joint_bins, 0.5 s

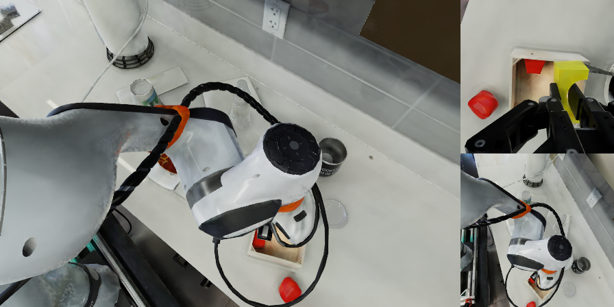R joints 0 -10 -22 -148 -4 140 33, 411 -160 171, 3 1 -100, 79 61 3, 13. Camera 242 -236 820, 29 33 -90, 75 -66 0

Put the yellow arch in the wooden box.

126 153 130 140 143 139 123 0
